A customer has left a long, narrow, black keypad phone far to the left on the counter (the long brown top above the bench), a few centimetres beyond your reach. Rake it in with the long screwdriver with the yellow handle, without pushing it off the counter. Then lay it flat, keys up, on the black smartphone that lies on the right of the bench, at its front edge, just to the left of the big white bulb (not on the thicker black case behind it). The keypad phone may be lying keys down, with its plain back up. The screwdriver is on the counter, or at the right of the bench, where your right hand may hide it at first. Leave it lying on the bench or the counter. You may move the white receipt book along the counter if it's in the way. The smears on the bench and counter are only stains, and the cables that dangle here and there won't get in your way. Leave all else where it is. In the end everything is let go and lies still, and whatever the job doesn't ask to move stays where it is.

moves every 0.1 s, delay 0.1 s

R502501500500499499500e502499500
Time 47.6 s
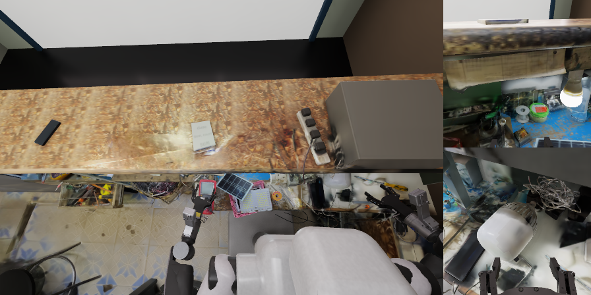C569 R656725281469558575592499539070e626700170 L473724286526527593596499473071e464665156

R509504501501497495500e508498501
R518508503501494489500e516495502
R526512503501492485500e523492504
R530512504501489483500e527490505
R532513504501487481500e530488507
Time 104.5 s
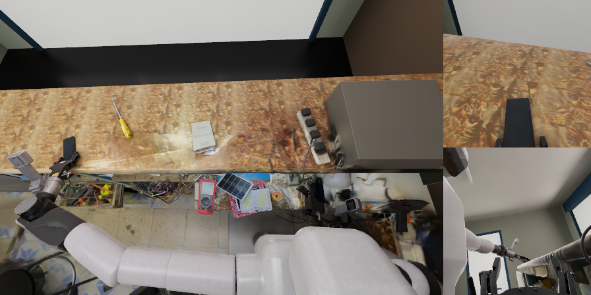C569 R563686268425437521509522597070e653698193 L333684316473549583595499531048e425645227

L498501499499499500461
L499501498499499500465
L499501499499500500465
L499501499500500500465
L500488497e499499491
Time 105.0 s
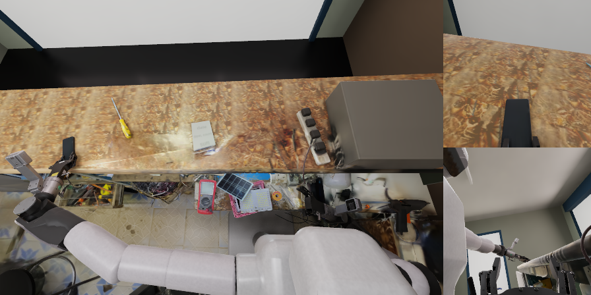C569 R563686268425437521509522597070e653698193 L332684316473549583595499531035e425645228

L501474495
L502460497504499499490
L504454502505500499490
L504466506506501499490
L502484505504501500490
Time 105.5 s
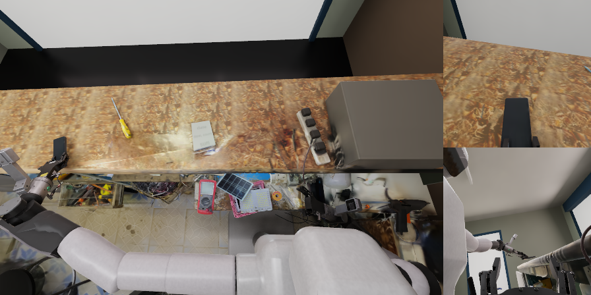C569 R563686268425437521509522597070e653698193 L332674312472552580595501532035e425645223

L500495502
L500496501
L501497501
L501497501
L501496502
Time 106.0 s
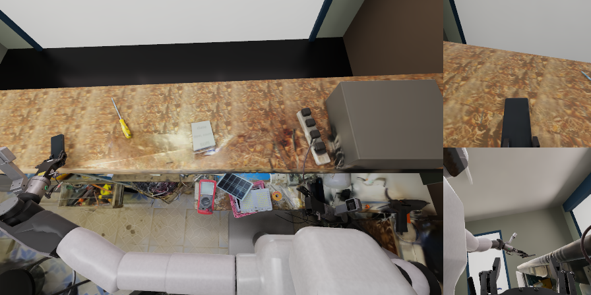C569 R563686268425437521509522597070e653698193 L333671313472550582595501532035e425644223

L501497501
L500499500
hold
hold
hold
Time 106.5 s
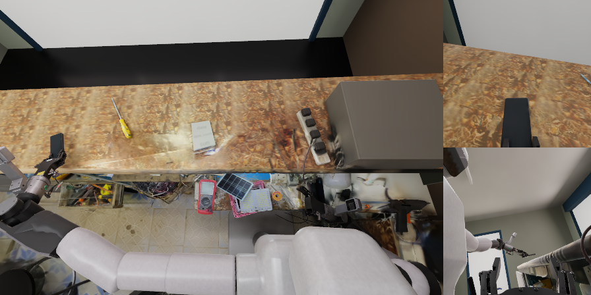C569 R563686268425437521509522597070e653698193 L333670313473549583595500531035e425644223

hold
L500501501e500499501
L499501503498500503490e500499502
L498499505496501506490e500498502
L500497510495502509490e500498502
L499496513493502513490e500498501
L500492518493503516490e500498501
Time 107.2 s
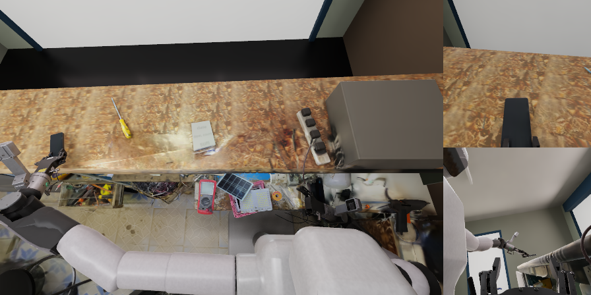C569 R563686268425437521509522597070e653698193 L332670315468552579595512530035e425643224

L501487521492504519490e500497502
L504482526492505523490e500497502
L507475531493506525490e500497502
L512469536494508527490e501496504
L517462541495510531490e501496504
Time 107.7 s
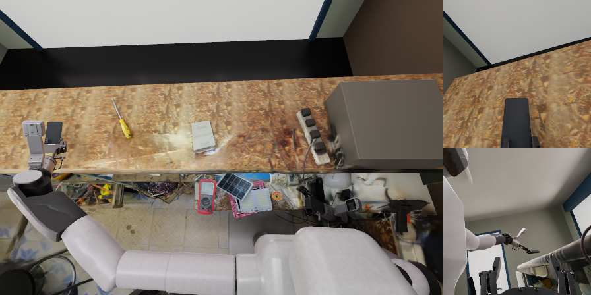C569 R563686268425437521509522597070e653698193 L332664325455549574585548520035e425642224

L527456545496511533490e501496504
L538450549498513534490e501495504
L552444554501516535490e501495504
L567441555503518536490e501495505
L584443554504520537490e501495504
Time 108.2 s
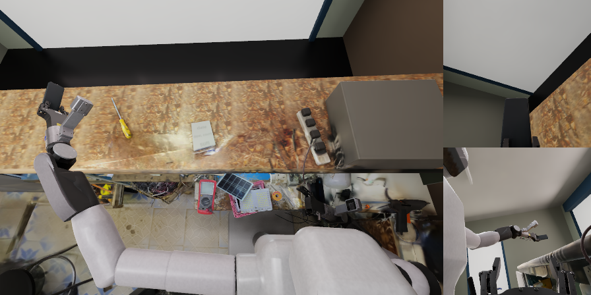C569 R563686268425437521509522597070e653698193 L350637351449518584535594501035e425640227

L601445549506523537490e501494504
L617451542507526536490e501494504
L629457532508528535490e501494504
L640468520509530533490e501494505
L647479505509532531490e501495504
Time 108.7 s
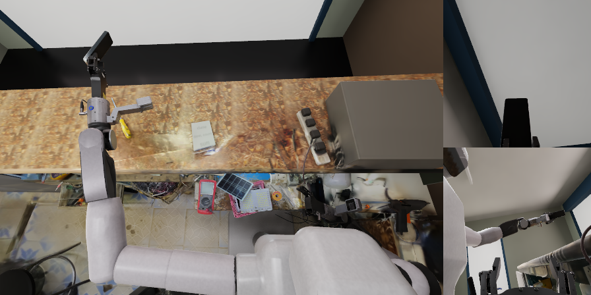C569 R563686268425437521509522597070e653698193 L408611372491484598469594513035e426637228

L650493489509533530490e501495504
L648504473509534529490e501494504
L641518459507535528490e502494504
L630527446506535525490e502494504
L617536434505535524490e502494503
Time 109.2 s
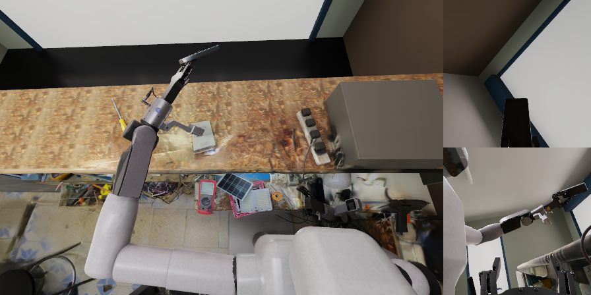C569 R563686268425437521509522597070e653698193 L483614359559484579445563554035e427635230

L603542426503534523490e502495503
L586545422502533521490e502495503
L570547419502531520490e502495503
L554549421501529519490e501495502
L541546423500527517490e501495502
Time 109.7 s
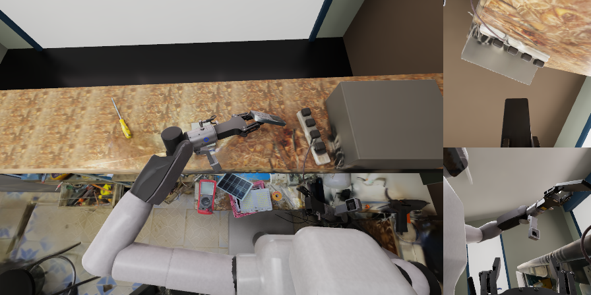C569 R563686268425437521509522597070e653698193 L529638320594515531466539585035e427632232

L529543428499524516490e501496502
L519539434499522515490e501497502
L512534442499519513490e501497502
L507529450499516511490e501497501
L503524458499513509490e501497501
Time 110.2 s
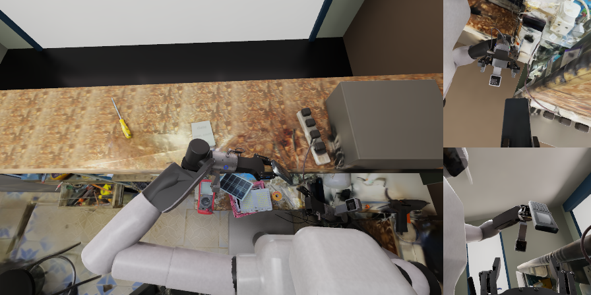C569 R563686268425437521509522597070e653698193 L540660287591542493492534594035e428630233

L500518467499510507490e501497501
L499512476499508505490e501498501
L500506486499505503490e501499502
L501502494e500500501
L501501497
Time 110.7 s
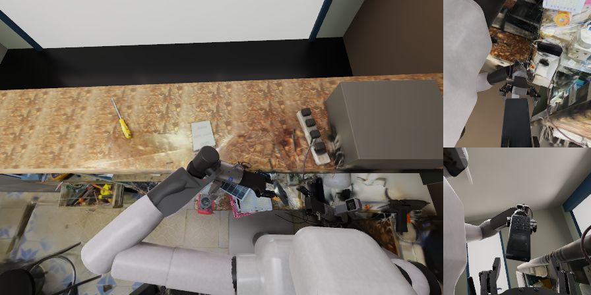C569 R563686268425437521509522597070e653698193 L539667275584550481501534594035e428629233

hold
hold
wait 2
R497498500499499500500e498501499
R490493501496496499500e495503496
R483488502494494497500e491504492
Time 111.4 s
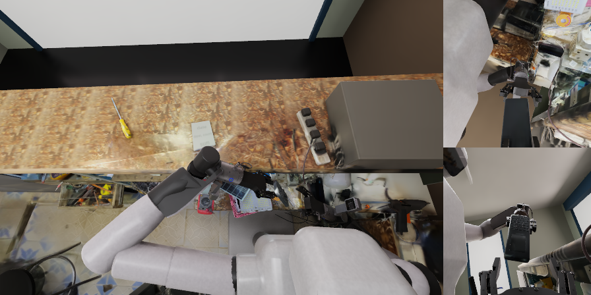C569 R562686268425438521509523597070e652698192 L540667274584550480501535594035e428629233

R479485502494494495500e488505490
R479486502494495493500e488505490
R483489501495496493500e489504491
R490493501497498496500e492503494
R497496501e496501497
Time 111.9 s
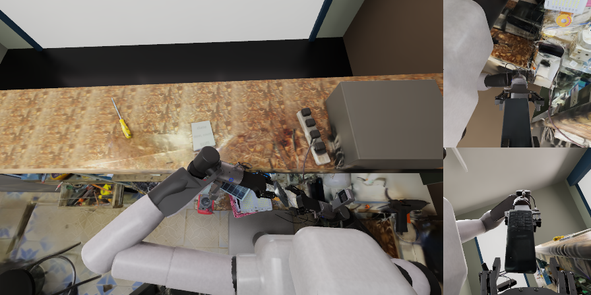C569 R551681269416450519501534594070e647700188 L540667274584550480501535594035e428629233

hold
hold
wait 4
R498499501
R496498501
R495497500
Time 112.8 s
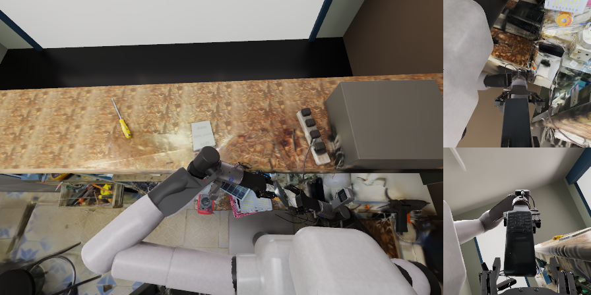C569 R551680269416450520502535594070e646701188 L540667274584550480502535594035e428629233

R496497500
R496497500
R496497500
R496497500
R496498500
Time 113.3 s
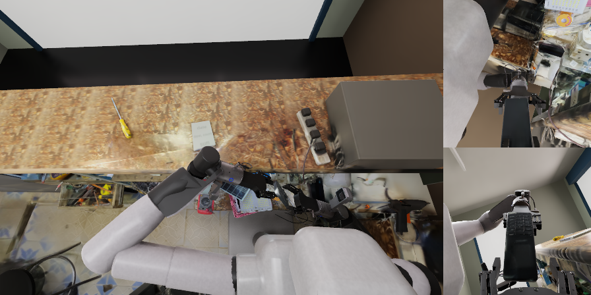C569 R549679270416450520502535594070e645702188 L540667274584550480502535594035e428629233

R495498500
R495497501
R496497500
R496497500
R497498500
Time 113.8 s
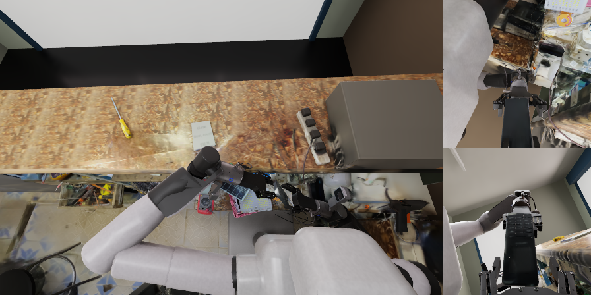C569 R547678270416450520502535594070e644703189 L540667274584550480502535594035e428629233

R498498500500500500460
R499499499500500500460
R500499499500500500460
R500500499500500500462
R500500499500499500470
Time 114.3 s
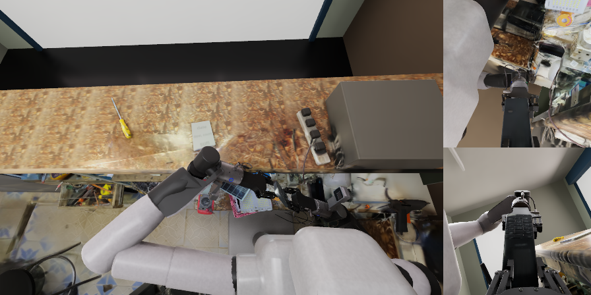C569 R546678270416450520502535594032e644703189 L540667274584550480502535594035e428629233

R500500499500499500470
R500500499500500500470
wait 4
L499500501500500500536
L499500501500500500536
L500500501500500500531
L500500500500500500512
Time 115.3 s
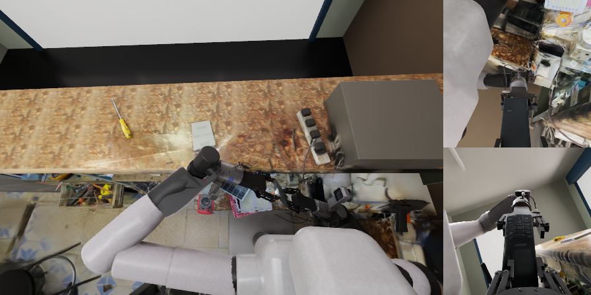C569 R546678270415451520502535594031e644703189 L540667274584550480502535594063e428629233

hold
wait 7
R502500502501501500490e498500499
R510501504502505500490e496498491
R521503508503510499490e493494481
R531507509503514498490e491490471
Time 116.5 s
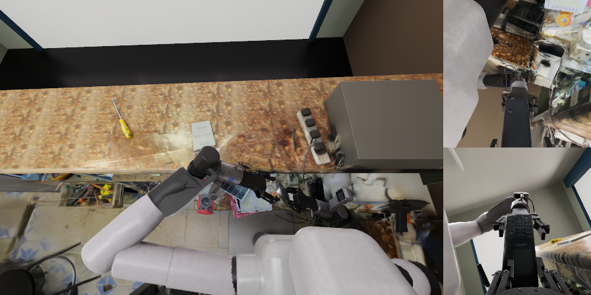C569 R549678271416450523507532594031e643702186 L540667274584550480502535594069e428629233

R540511507504517496490e488485464
R547517504504519492490e486478459
R552521499504520488490e485472456
R554525492503520484490e483465455
R553528484501518480490e482459457
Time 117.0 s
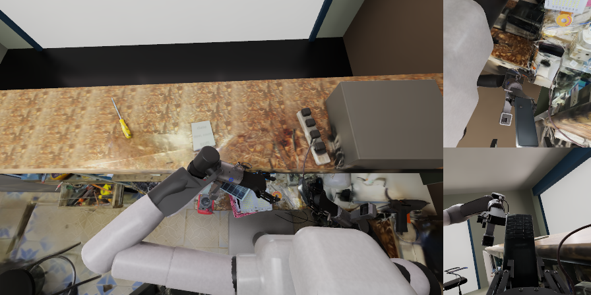C569 R571685273421458544540520590031e637692168 L540667274584550480502535594069e428629233

R551530477500516477490e483455460
R548529473499513476490e483453466
R543526470497509475490e484454473
R537522469496506476490e486457478
R530517471496503480490e488462484
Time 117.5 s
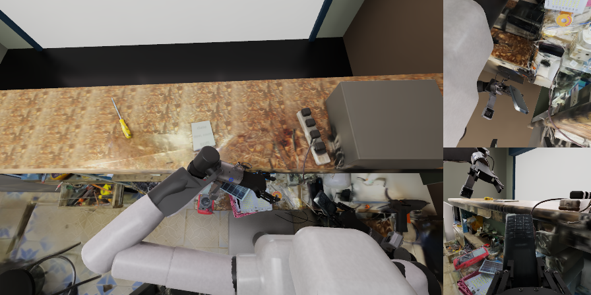C569 R595698260422491562562497578031e629671151 L540667274584550480502535594069e428629233

R522512477496502485490e491471490
R514507486497501491490e495482494
R506503494499500496490e498493498
R502501499
hold
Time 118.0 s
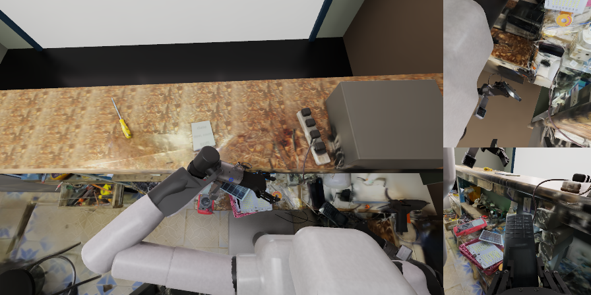C569 R603702252423508563562488577031e626660146 L540667274584550480502535594069e428629233

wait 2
R502502502499501500490e499501500
R503506506498504501490e498503500
R505512513496508502490e496505500
R506518518494512504490e493509500
R508524522493515504490e491512500
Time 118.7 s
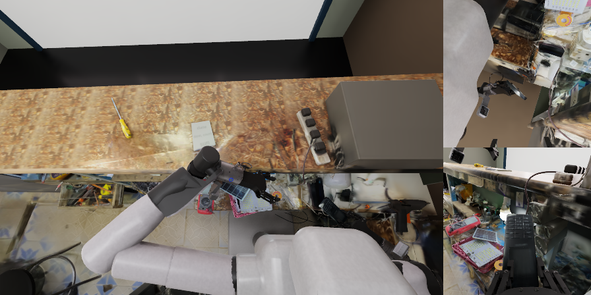C569 R604706256428510569569492572031e624661146 L540667274584550480502535594069e428629233

R509530524491517504490e490514501
R509535525490518504490e489516502
R509540525490519503490e489518503
R509544523490519502490e488519503
R507546520489519501490e487519504
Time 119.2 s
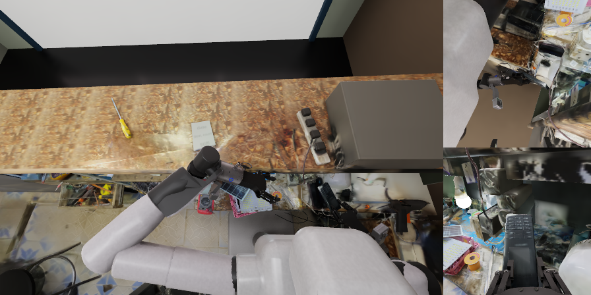C569 R610725269454521586589506546031e619668147 L540667274584550480502535594069e428629233

R506546517489519500490e486518504
R503543514490517498490e486517505
R502540511490515497490e487516505
R500534509491514497490e488515506
R499528507493512496490e489513505
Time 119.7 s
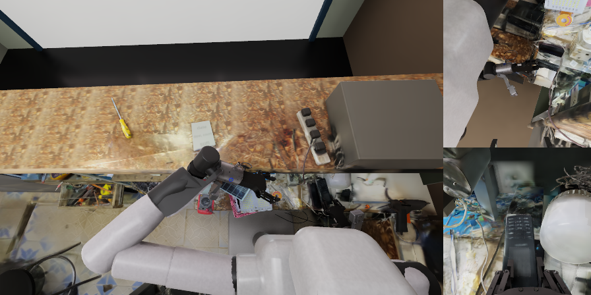C569 R615748276485541590599507513031e613677149 L540667274584550480502535594069e428629233

R497522505494510496490e490512505
R497518503495508496490e492509504
R497512503497505497490e494507504
R498507502498503499490e497505502
R499502501e499502501
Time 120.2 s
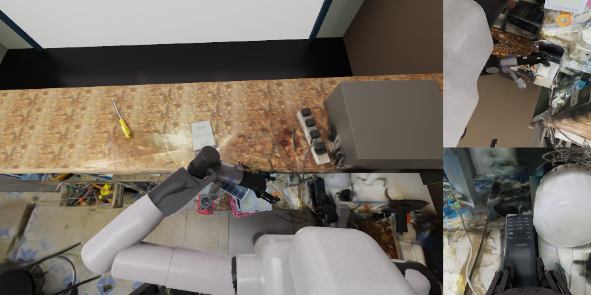C569 R615757277502550587600500498031e609682151 L540667274584550480502535594069e428629233

hold
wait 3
R499506502
R500512503
R501515503e521508507
R500509502e525505505
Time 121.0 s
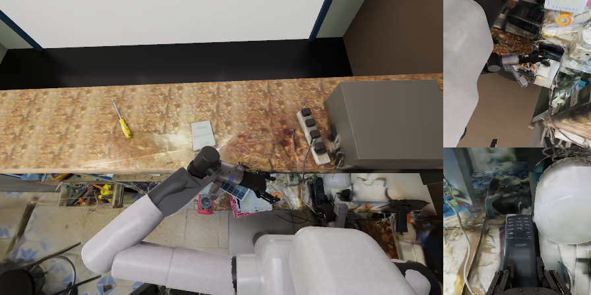C569 R615761278503550587600500497031e609684153 L540667274584550480502535594069e428629233

R498507501
R499507501
R500507500
R499505500e513501503
R499503500500499500525e513500502
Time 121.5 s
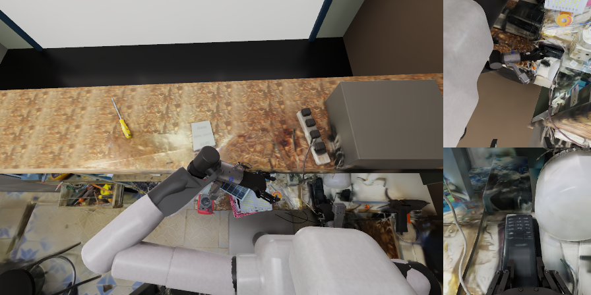C569 R615764279503550587600500497031e614686154 L540667274584550480502535594069e428629233

R499501500500498499525
R500500500500500500520
R500501500500500500505
hold
hold
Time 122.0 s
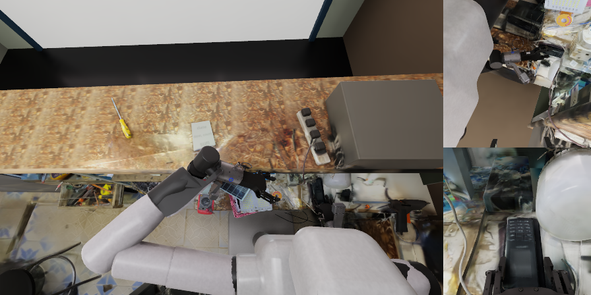C569 R615765279502550587600500498055e617685155 L540667274584550480502535594069e428629233

hold
R500496496
R500491492
R500488490
R501488490
R501488490e508484493
R501488490e509484494
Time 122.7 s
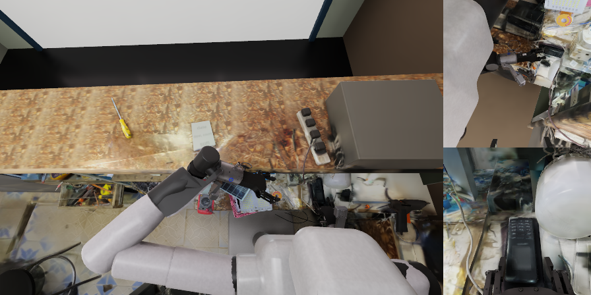C569 R614761275502550587600500498055e618681152 L540667274584550480502535594069e428629233

R499489490
R499489490
R500488490
R501488490
R502488490
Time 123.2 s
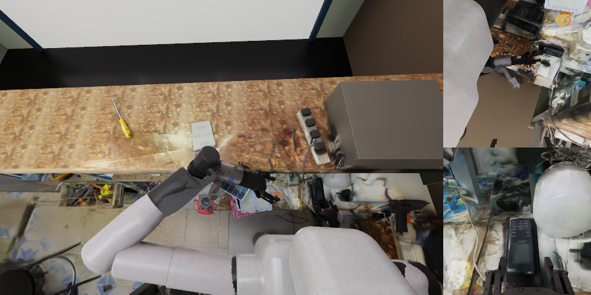C569 R614754270502550587600500498055e620673149 L540667274584550480502535594069e428629233

R502488490
R501493494
R501498498
hold
hold
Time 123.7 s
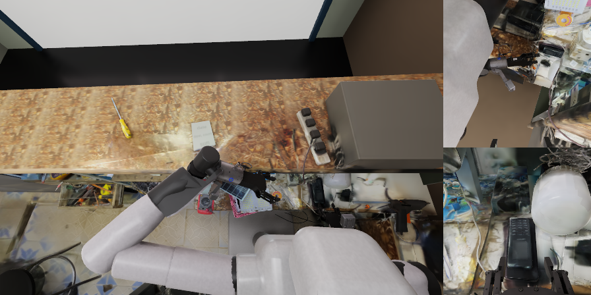C569 R614751267502550587600500498055e620668147 L540667274584550480502535594069e428629233

hold
hold
hold
hold
hold
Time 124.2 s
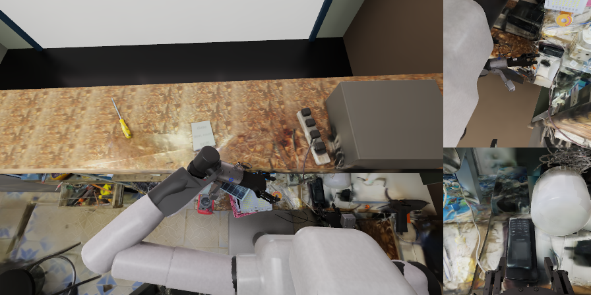C569 R614751267502550587600500498055e620668147 L540667274584550480502535594069e428629233

hold
hold
hold
hold
hold
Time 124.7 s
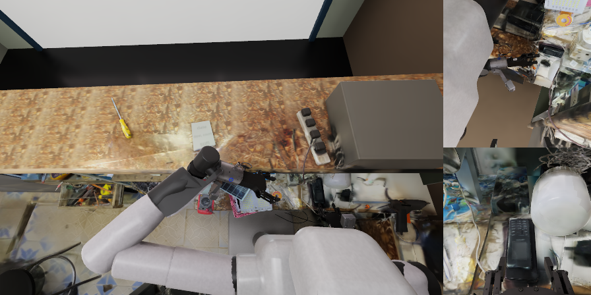C569 R614751267502550587600500498055e620668147 L540667274584550480502535594069e428629233

done
